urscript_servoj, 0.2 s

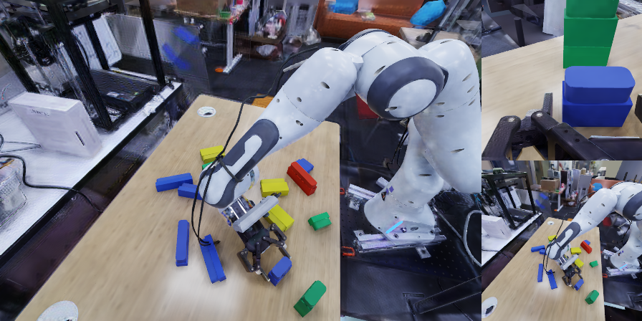R joints 10 40 2 -111 44 95 21, 366 262 28, -72 58 -40, 63 78 0, 83. Camera 467 513 693, 7 -69 -72, -98 -16 5
servoj([0.1755, 0.7048, 0.0282, -1.9327, 0.7634, 1.6563, 0.3693])
rq_move(13)

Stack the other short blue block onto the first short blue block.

servoj([0.1703, 0.6866, 0.0254, -1.9315, 0.7562, 1.6392, 0.3741])
